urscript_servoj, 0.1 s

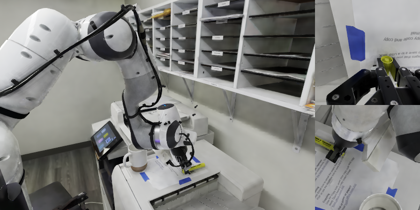R joints -2 41 -6 -119 -26 177 44, 623 -66 14, 27 -12 -96, 42 91 0, 17. Camera -6 -462 586, 70 63 -33, 66 -75 -1
servoj([-0.0288, 0.7207, -0.1120, -2.0829, -0.4577, 3.0917, 0.7665])
rq_move(205)

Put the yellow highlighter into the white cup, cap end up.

servoj([-0.0308, 0.7141, -0.1103, -2.0880, -0.4588, 3.0892, 0.7627])
rq_move(253)
